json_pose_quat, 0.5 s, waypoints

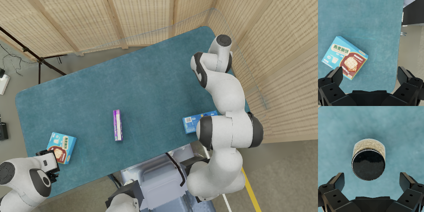R 557 -515 146, 0 -1 -100, -86 50 0, 85. L 333 416 318, 1 1 -100, -100 -2 -1, 85. Camera 211 -69 1343, 20 -7 -98, -37 -93 -1
{"right": {"position": [0.557, -0.515, 0.146], "rotation": [0.002, 0.499, -0.867, 0.003], "gripper": 0.085}, "left": {"position": [0.333, 0.416, 0.318], "rotation": [0.009, -0.714, 0.700, 0.000], "gripper": 0.085}}

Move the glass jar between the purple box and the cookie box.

{"right": {"position": [0.562, -0.520, 0.130], "rotation": [-0.002, 0.493, -0.870, 0.000]}, "left": {"position": [0.332, 0.416, 0.317], "rotation": [0.009, -0.714, 0.700, 0.001]}}
